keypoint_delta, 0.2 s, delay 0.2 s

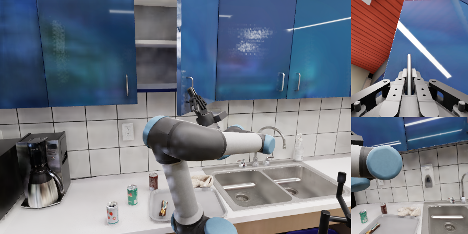R 68 120 996, -45 -87 22, 46 -1 89, 8. Camera 784, 0 22 98, 100 0 0

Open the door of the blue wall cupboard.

R532501492500500500490500487
